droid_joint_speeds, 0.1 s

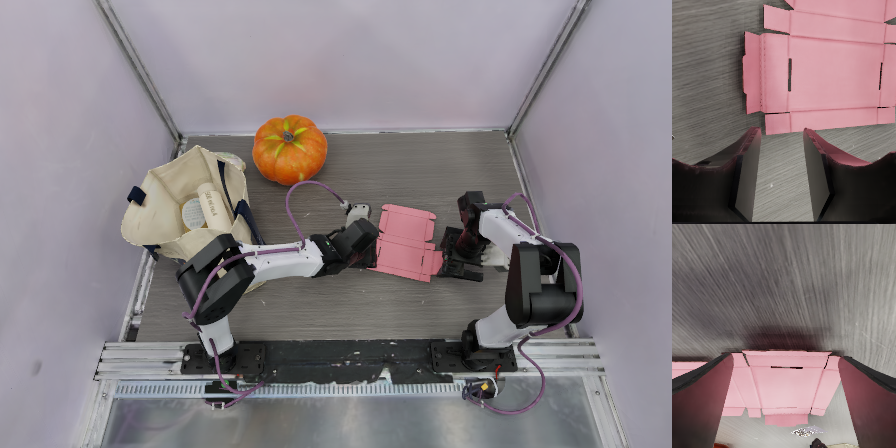R joints 1 88 49 -51 0 104, 248 -269 34, -1 0 -100, -97 24 1, 87. L joints -57 103 61 -7 -15 -45, 252 -59 62, 55 -40 -73, -22 -92 33, 37. Camera -168 12 962, 50 1 -87, -1 -100 -2

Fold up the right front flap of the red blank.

[0.00, 0.00, 0.00, 0.00, 0.00, 0.00, 0.00, 0.00, 0.00, 0.00, 0.00, 0.00, 0.00, 0.59]
